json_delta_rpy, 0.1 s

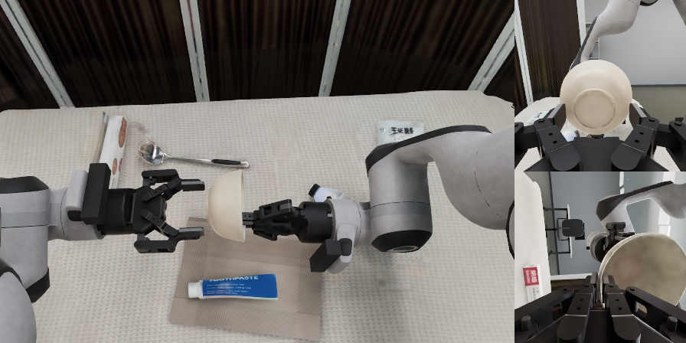R 431 15 198, 0 98 19, 1 -19 98, 6. L 429 85 256, -1 -100 0, -100 1 0, 74. Camera 123 5 878, 51 -3 -86, -5 -100 0

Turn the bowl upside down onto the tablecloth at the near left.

{"right": {"grip": 0.01}, "left": {"position": {"x": -0.4, "y": 0.0, "z": -0.3}}}
